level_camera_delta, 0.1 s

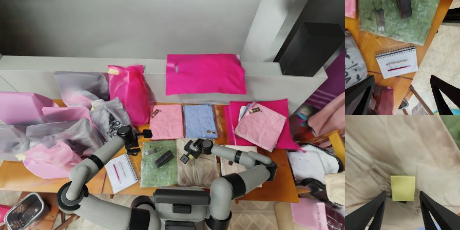R 120 1172 433, -1 100 0, -76 -1 65, 52. L -211 957 388, 4 99 -13, 30 -13 -95, 87. Camera 1246, -1 85 53, 100 1 0

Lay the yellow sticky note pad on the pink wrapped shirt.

R499507500500499500502 L500500500500500500501
